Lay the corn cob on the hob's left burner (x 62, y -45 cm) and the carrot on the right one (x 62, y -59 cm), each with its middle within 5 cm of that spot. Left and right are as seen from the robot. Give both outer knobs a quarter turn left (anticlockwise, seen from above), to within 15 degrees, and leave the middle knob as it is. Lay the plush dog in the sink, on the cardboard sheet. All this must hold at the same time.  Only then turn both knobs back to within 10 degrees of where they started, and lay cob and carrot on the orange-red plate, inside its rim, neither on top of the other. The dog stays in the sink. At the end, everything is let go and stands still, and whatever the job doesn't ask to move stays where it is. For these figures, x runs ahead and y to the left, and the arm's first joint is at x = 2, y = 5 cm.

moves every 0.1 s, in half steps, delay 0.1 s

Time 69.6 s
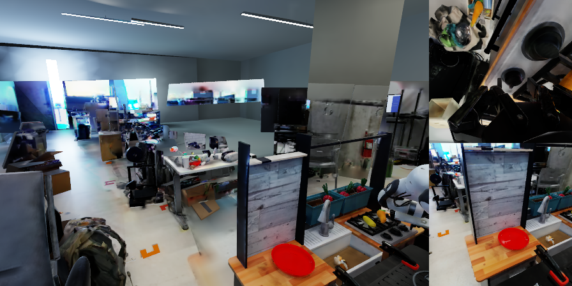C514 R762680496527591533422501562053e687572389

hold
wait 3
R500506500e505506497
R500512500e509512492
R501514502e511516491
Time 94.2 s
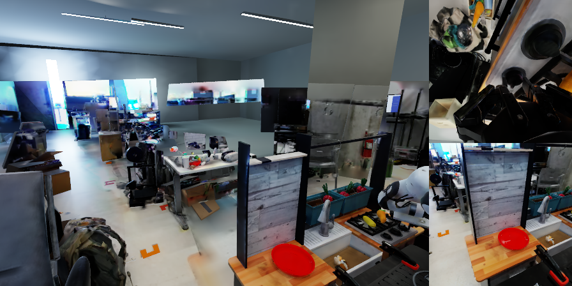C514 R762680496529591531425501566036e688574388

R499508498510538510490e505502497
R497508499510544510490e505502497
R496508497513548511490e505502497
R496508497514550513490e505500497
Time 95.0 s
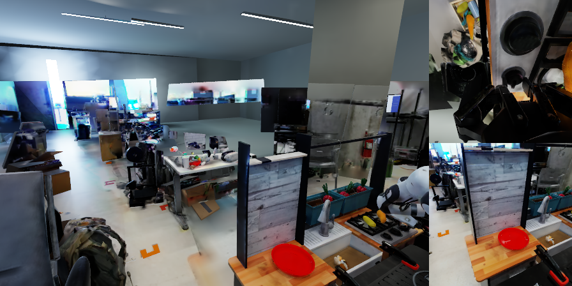C514 R762680496536590526455492589036e688574388

R496506497518546511490e505500497
R497506499515542510490e505500497
R497506499514536508490e505502497
R497506499512528509490e505502497
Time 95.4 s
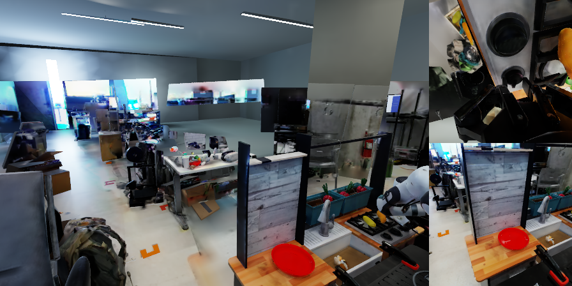C514 R762680496540589523479484596036e688574388

R496506500511520508490e505500497
R496506500508512507490e505500497
R496506500506508506490
R497506502505504504490
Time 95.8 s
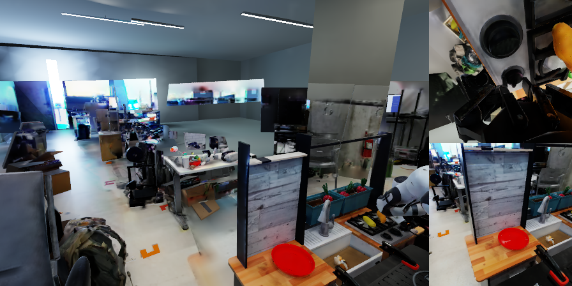C514 R762680495541588522489481597036e688574388

R497506502505504504490
R497506502505502504490
R497506502505502504490
R497506502
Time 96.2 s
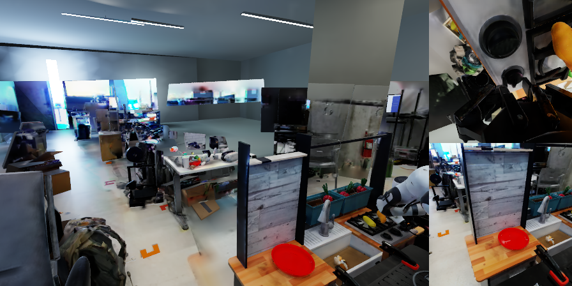C514 R762680495541588522490480598035e688574388

R497506502
R497506502
R497506502
R497506502
R497506502
R497506502
R497506502
R497502502505500504518
R497496502505500504518
R497496502505500504518
R495498498502500503510
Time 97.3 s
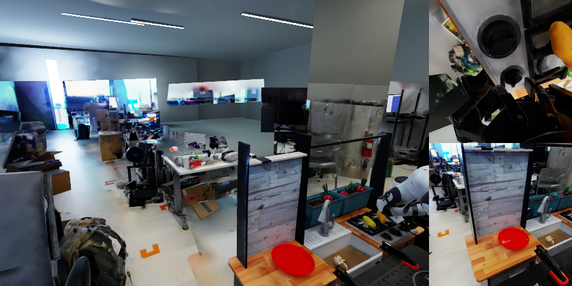C514 R763680496541588523490479597048e688574388

R494498497
R491498496
R491500496
R491500496
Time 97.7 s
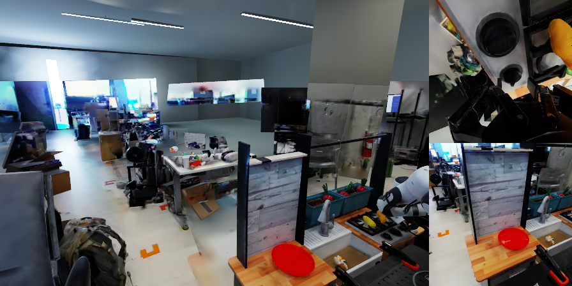C514 R763679496541588524490478597053e688574388

R493498495
R495496496
R498494497
R498496497
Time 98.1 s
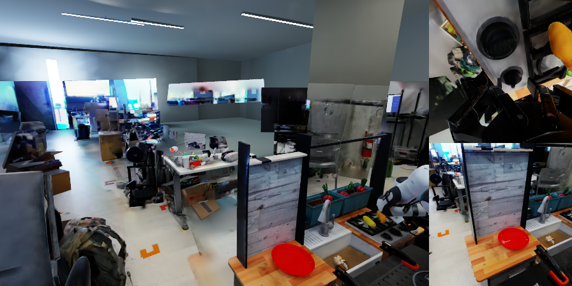C514 R762680496540588524491477597053e688573388

hold
hold
hold
hold
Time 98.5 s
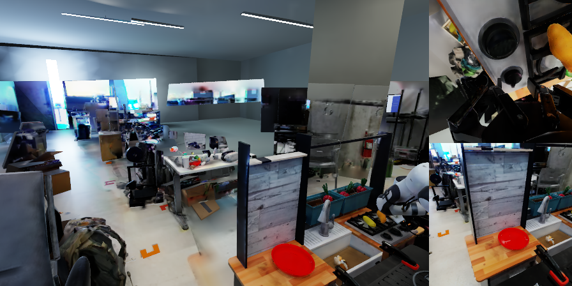C514 R762679495539589524490478597053e687571389

hold
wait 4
R501500502498496501500e507508496
R501504502495484498500e509512492
R501508502490472499500e512518489
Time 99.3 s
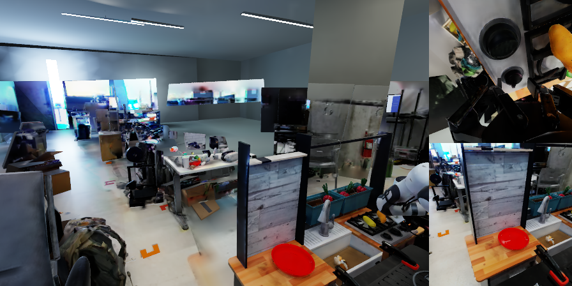C514 R762679495540589524489479597053e687571389

R501510502490472499500e514520488
R501510502494480501500e512520489
R499510503497490502500
R497510504
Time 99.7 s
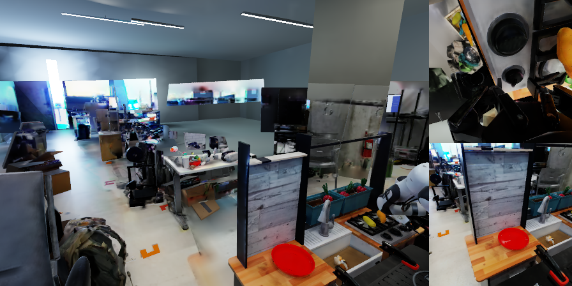C514 R762679495539589524477484596053e687572389

R495512503
R495514503
R493510504
R495504507
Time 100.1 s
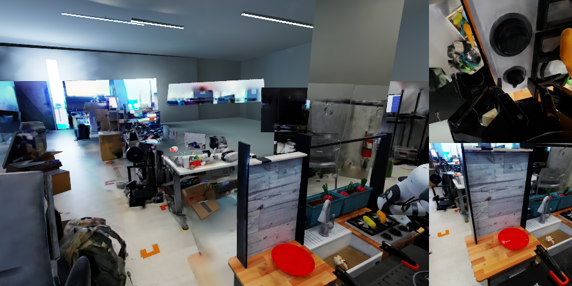C514 R762680495538590524476485596053e688573389

R496500509
R499496507
R501496502
hold
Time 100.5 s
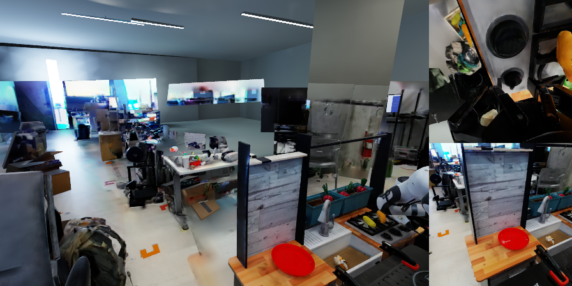C514 R762680496537590525475484596053e689574388

R500502496
hold
hold
hold
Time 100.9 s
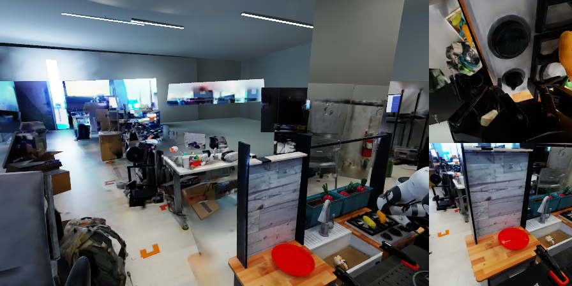C514 R762681496537590524476484596053e689575387

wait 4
R500496500500500500460
R500496500500500500460
R500496500500500500460
R500498500500500500461
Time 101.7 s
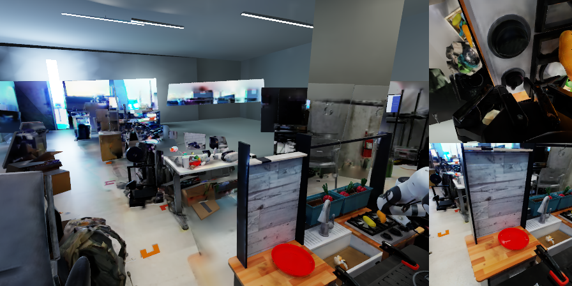C514 R762681496537590524476484596040e689575387

R500498500500500500464
R500498500500500500464
R500498500500500500464
hold
